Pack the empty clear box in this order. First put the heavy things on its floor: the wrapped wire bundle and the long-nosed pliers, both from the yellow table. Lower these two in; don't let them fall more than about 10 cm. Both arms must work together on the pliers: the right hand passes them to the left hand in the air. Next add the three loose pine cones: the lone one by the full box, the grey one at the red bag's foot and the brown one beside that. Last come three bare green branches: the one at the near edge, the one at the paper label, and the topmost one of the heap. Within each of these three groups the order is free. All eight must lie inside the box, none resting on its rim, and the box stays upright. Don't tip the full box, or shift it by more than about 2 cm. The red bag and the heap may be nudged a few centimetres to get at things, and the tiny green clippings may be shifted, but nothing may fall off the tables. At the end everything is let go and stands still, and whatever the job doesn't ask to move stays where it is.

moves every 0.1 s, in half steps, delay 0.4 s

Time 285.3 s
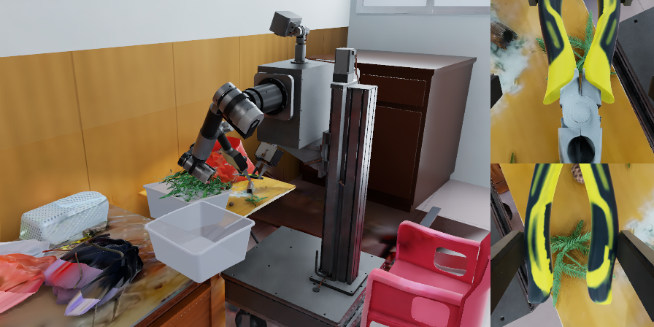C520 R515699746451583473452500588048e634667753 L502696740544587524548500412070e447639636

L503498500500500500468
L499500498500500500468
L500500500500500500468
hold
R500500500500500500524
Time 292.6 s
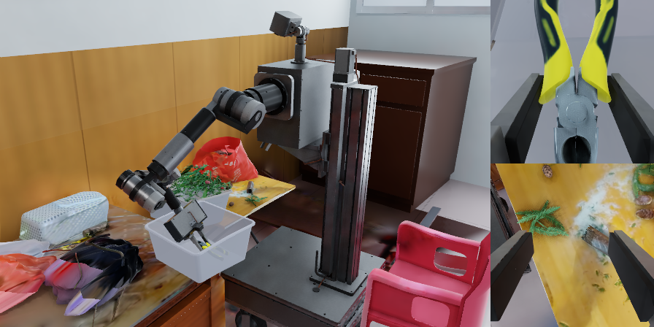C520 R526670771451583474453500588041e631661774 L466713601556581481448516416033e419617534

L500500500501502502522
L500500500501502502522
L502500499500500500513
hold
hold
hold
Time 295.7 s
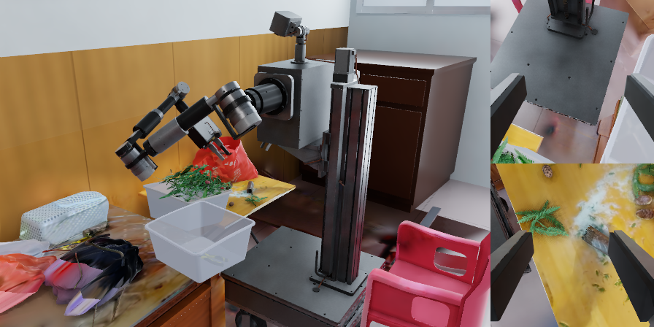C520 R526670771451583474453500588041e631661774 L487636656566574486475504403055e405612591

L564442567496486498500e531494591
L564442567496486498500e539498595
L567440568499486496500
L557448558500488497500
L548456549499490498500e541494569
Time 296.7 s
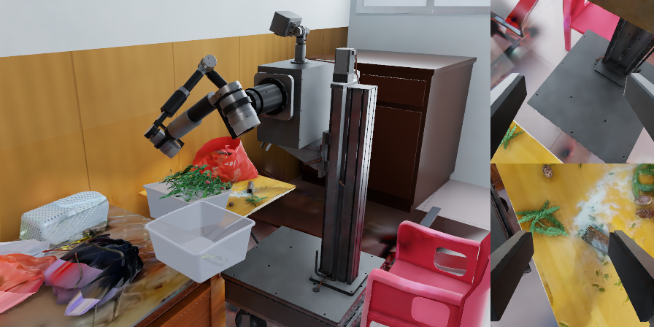C520 R526670771451583474453500588041e631661774 L517609688572569498499499400055e419610631

L500506520499492498500e504506502
L499514540496484498500e508514501
L499522560495476496500e515522504
L496530580494468495500e520530503
L493540592490464493500e524536502
L488550603489458491500e528542504
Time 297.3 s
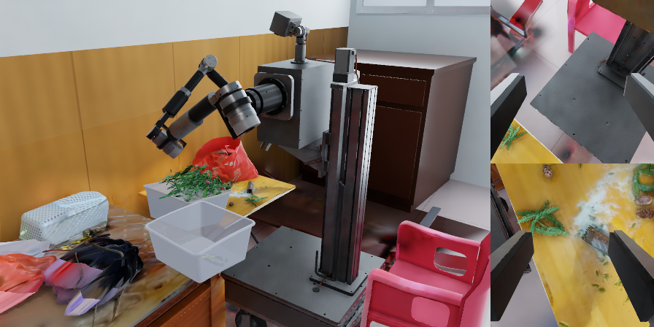C520 R526670771451583474453500588041e631661774 L516610692572569502505498400055e421612632

L482560612490454493500e534546502
L476572616488452494500e538548505
L473582619487448492500e541552502
L466592616487446492500e546554499
L461604610487446492500e550556498
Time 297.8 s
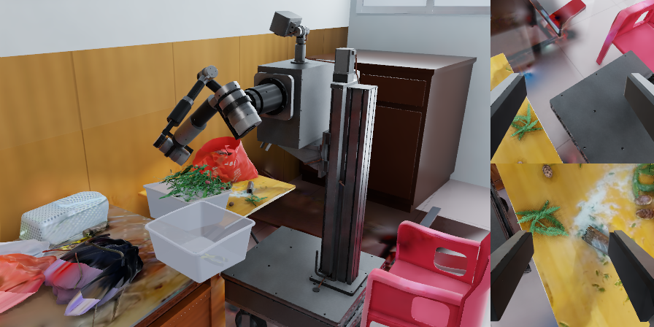C520 R526670771451583474453500588041e631661774 L513622719572565524541489409055e428621633

L459612604490446493500e555556497
L459618594491448494500e558556495
L462622580490450497500e561552495
L467624566492452499500e562550494
L473622554494456499500e566548492
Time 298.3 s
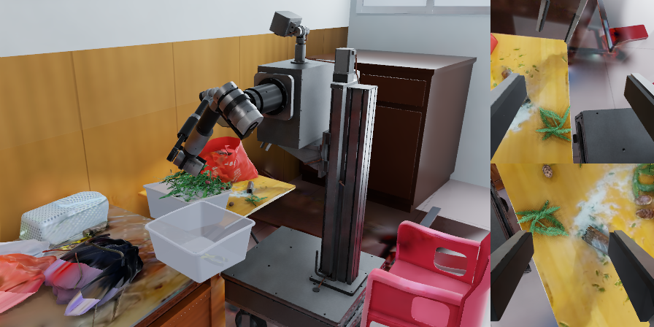C520 R526670771451583474453500588041e631661774 L501650753554565554581476447055e442636633

L482620543497462500500e567546491
L492614533497466500500e566540489
L502606523500470500500e565536490
L513596515501474502500e565534487
L523590508501480502500e563530489
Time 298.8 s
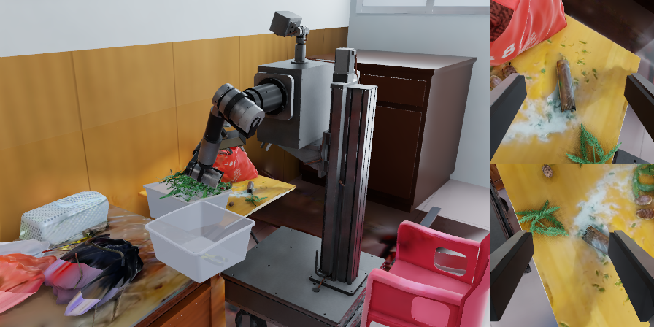C520 R526670771451583474453500588041e631661774 L491681769528567568596474487055e458648631

L532578504504484502500e561526488
L539570499504488502500e556522489
L545562497504492502500e552518490
L546552496503494500500e547514490
L545542494503498500500e541512492
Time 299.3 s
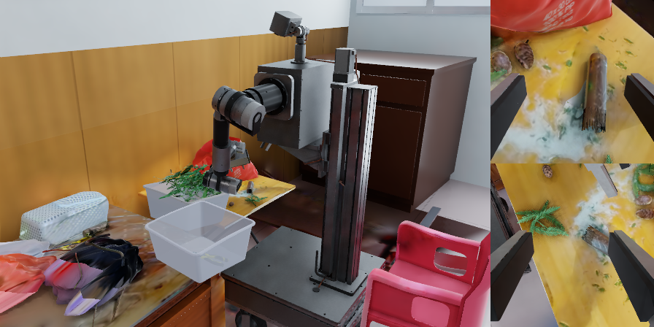C520 R526670771451583474453500588041e631661774 L494703773512566574597475506055e472656629

L542534494504498499500e536510491
L537528493e527508493
L528520494e519504496
L516510498e512502499
L507504500e504502499
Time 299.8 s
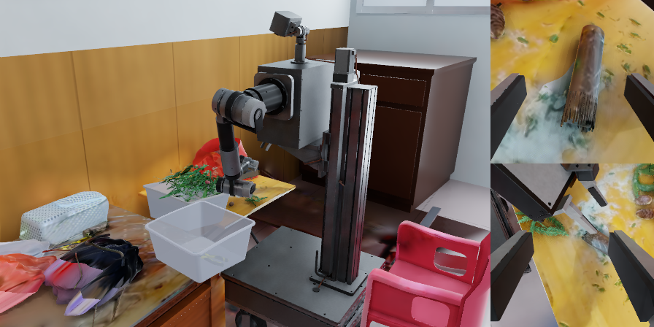C520 R526670771451583474453500588041e631661774 L506716772508563577597476510055e484660627

hold
hold
hold
hold
L499508508503498500500
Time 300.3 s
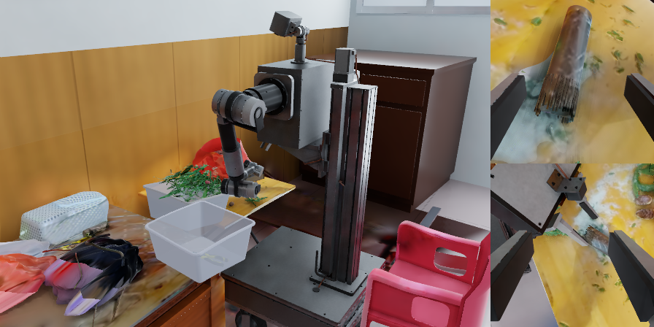C520 R526670771451583474453500588041e631661774 L509718772508563577597476510055e488660626

L495516516
L497512510500498500500
L498512511e539498509
L499518513500498500500e525492514
L503524510
L499522513
L498524511
L498524511
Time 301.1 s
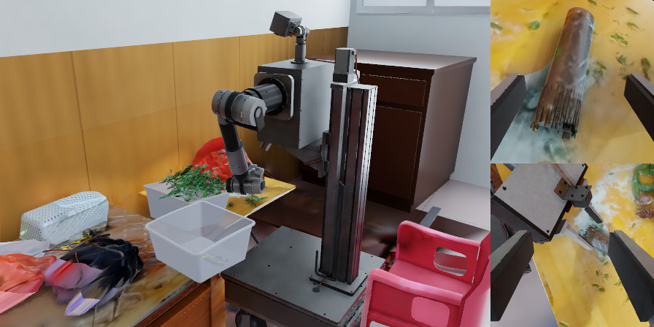C520 R526670771451583474453500588041e631661774 L509722775507562578596475512055e491659629

L500514507500500503482
L498504504500500503482
L500502500500502500460
L500502500500500500461
L498500501500500500471
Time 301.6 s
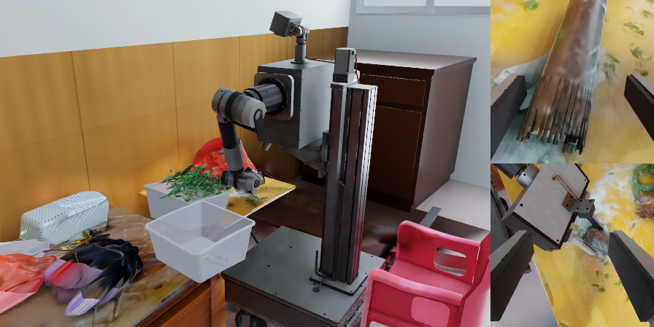C520 R526670771451583474453500588041e631661774 L509728778506562578596475512043e487655635

L500500500500500500471
L500500500500500500471
L500478493
L498454484
L499444481
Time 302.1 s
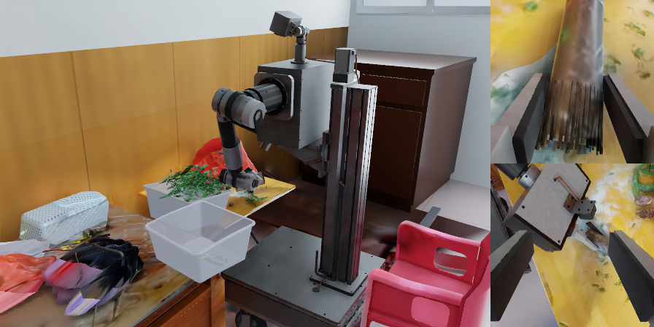C520 R526670771451583474453500588041e631661774 L509728778506562578596476511029e485655634

L499444478
L499466488e509514479
L500492497e511506492
hold
hold
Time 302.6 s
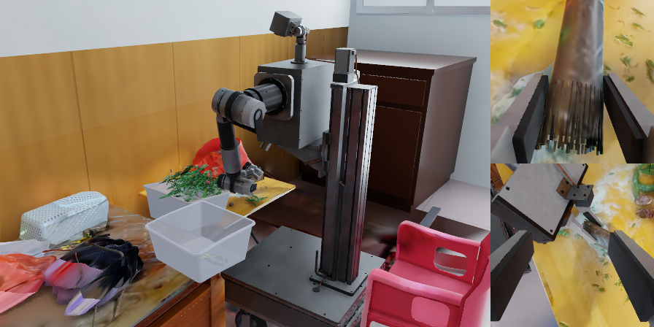C520 R526670771451583474453500588041e631661774 L507718774505562578597477512029e484658630

hold
L501476482501510502490
L505452462500520503490
L502432444501528504490e458518446
L503420433502534503490e449516443
L503416429502536503490
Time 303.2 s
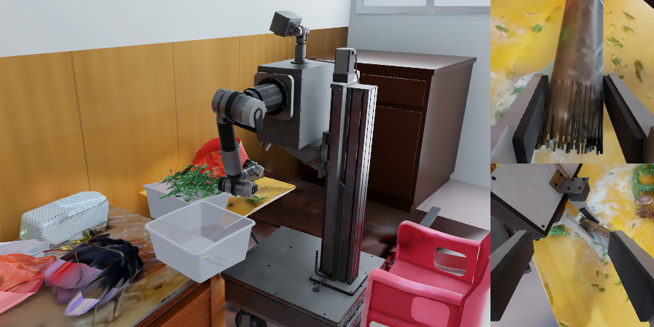C520 R526670771451583474453500588041e631661774 L509715772508562578597476509029e482660626

L501416430502536506490
L499414431502536506490e436490470
L500414428504536505490e438486476
L499412431504536505490
L497416431502536506490
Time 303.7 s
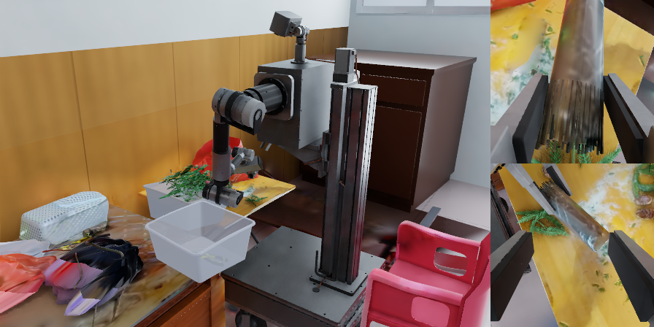C520 R526670771451583474453500588041e631661774 L510695754529563572596481478029e467661615

L491416427502536506490e454480491
L486420426502534506490e473488490
L482422424502534503490
L475426422502536506490
L466432419502534506490e465480493
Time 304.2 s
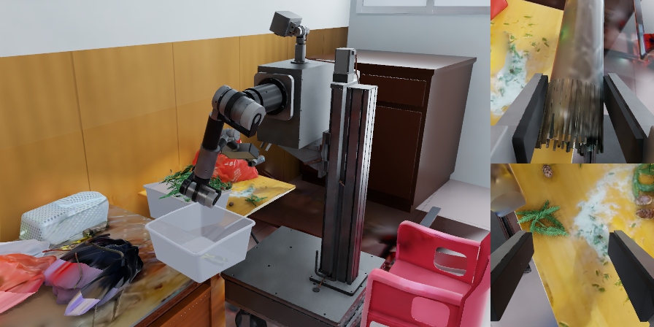C520 R526670771451583474453500588041e631661774 L511673734550565558582486445029e448655611

L461436419502534506490e480486493
L465438421502536503490
L458440422504536505490
L456442423502534506490
L459442423502534506490e457460499
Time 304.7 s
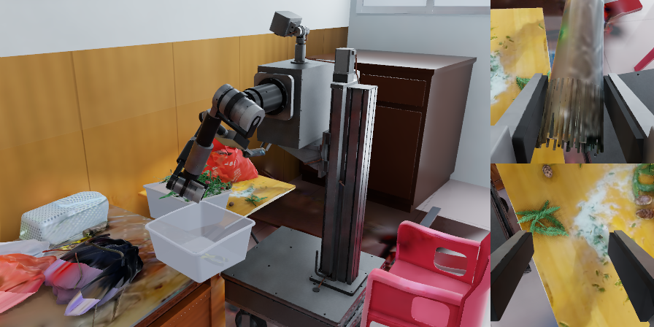C520 R526670771451583474453500588041e631661774 L505653710565566536557489418029e436647608

L459444423502536506490e461460501
L462444424502536506490
L460444425502534506490
L461444427502534503490
L463446425501536504490
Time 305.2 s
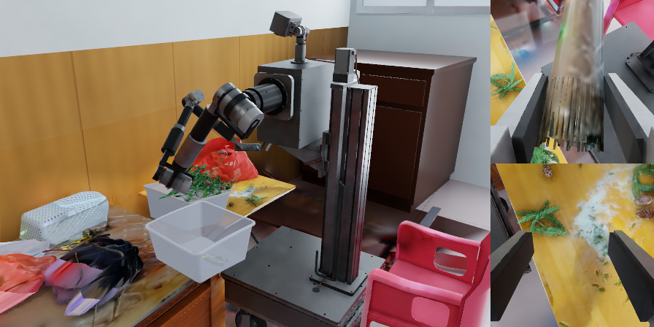C520 R526670771451583474453500588041e631661774 L496640690571569515529492405029e426638607

L462446424502536506490e459440498
L460444425504536505490e459440495
L459444423502536506490
L462444424502534506490
L462444421502536506490
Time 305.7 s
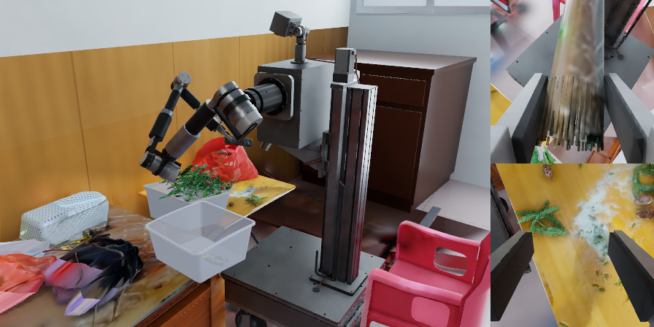C520 R526670771451583474453500588041e631661774 L485624667568572489491494401029e415623607

L461444419502536506490
L460442421502536506490
L460442421502534506490
L460442418504534505490
L464448427502530503490
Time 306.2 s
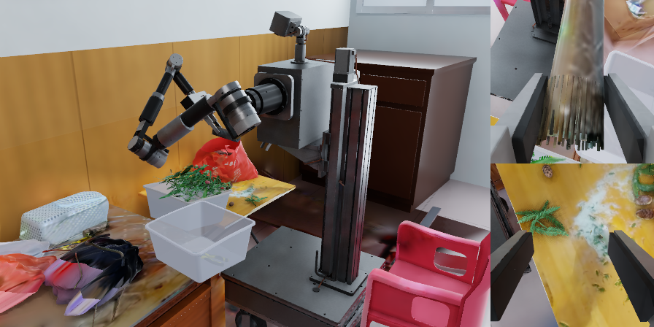C520 R526670771451583474453500588041e631661774 L475609645557576468458493410030e408609606

L471456440501526504490
L484476467500514503490e498488504
L495494494e503506508
hold
hold
